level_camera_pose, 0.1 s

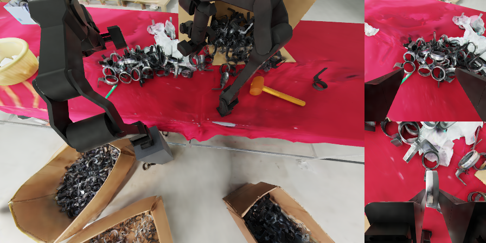R 61 361 532, -7 98 16, 78 -5 63, 16. L -320 277 452, -28 66 70, 93 0 37, 86. Camera 546, 0 92 40, 100 0 0
R515590383493598516578495563016 L420569363472566570593500537086

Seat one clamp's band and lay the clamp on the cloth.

R507590378485595527550484585000
